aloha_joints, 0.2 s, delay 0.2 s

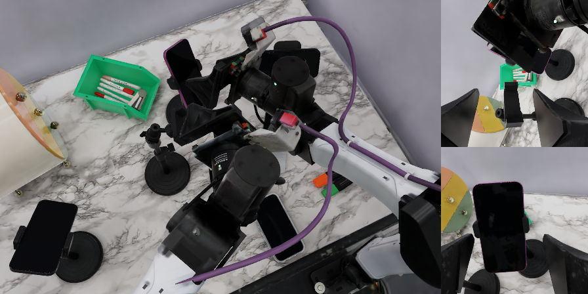R joints 11 92 57 30 -16 18, 475 -155 241, 89 45 -9, 39 -85 -34, 89. L joints -63 109 102 -13 -41 41, 352 -105 308, 90 -34 -27, -41 -46 -79, 67. Camera 121 -16 853, 30 -15 -94, -41 -91 1
[-1.103, 1.899, 1.780, -0.233, -0.710, 0.710, 0.74, 0.186, 1.600, 1.001, 0.516, -0.275, 0.315, 0.99]

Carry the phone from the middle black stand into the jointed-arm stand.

[-1.065, 1.974, 1.889, -0.376, -0.732, 0.658, 0.75, 0.188, 1.729, 1.170, 0.513, -0.345, 0.331, 1.00]
